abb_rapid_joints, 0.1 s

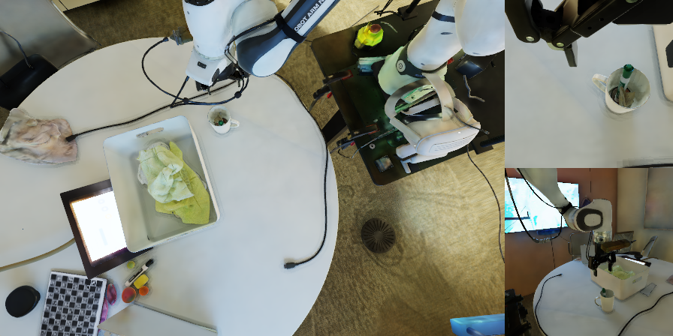R joints -21 22 12 -116 -6 138 -95, 592 -105 251, 0 -1 -100, 100 -2 0, 88. Camera 631 281 949, -6 -18 -98, -95 32 0
MoveAbsJ [-21.3,21.9,11.6,-116.2,-6.3,138.3,-94.9], vmax, fine, tool0;
g_MoveTo 88.3;

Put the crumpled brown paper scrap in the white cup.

MoveAbsJ [-21.9,21.9,12.3,-115.6,-5.8,137.3,-96.5], vmax, fine, tool0;
g_MoveTo 88.4;
